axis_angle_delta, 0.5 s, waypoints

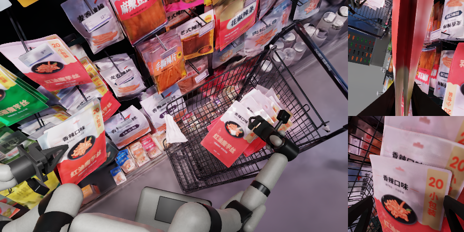R 506 -373 877, 60 34 -73, -27 -77 -58, 84. L 208 201 1303, 73 -45 -52, 39 89 -22, 16. Camera 116 -202 1954, 32 17 -93, 19 -98 -11

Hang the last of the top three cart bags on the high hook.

right position: 0.1 -0.7 -3.9; rotation: -0.97 0.20 -0.17 0.3; gripper: 8.5
left position: -0.1 0.0 0.2; rotation: -0.89 -0.22 -0.40 0.7; gripper: 1.0
